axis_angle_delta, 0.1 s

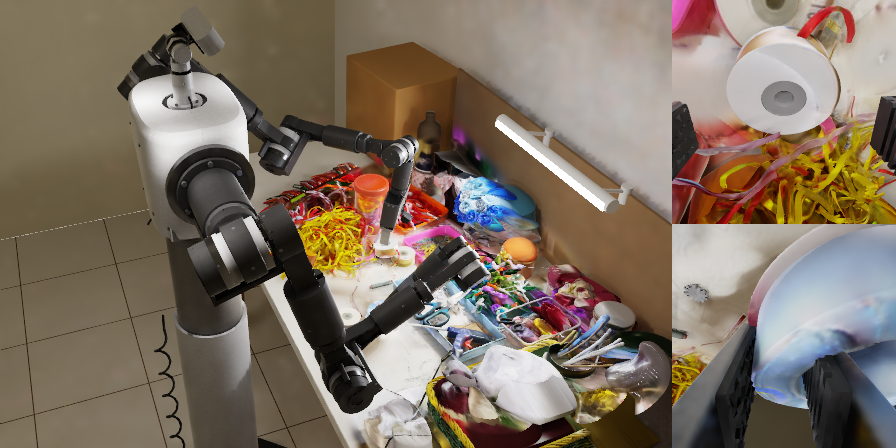R 397 -200 141, -26 44 -86, -86 -51 0, 19. L 553 147 94, -12 8 -99, -63 -77 2, 80. Camera -253 -1453 1342, 31 77 -56, 93 -37 0

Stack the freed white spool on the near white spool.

right position: 0.0 0.0 0.0; gripper: 0.6
left position: 0.2 0.3 0.0; rotation: -0.37 -0.45 -0.81 0.4; gripper: 8.0
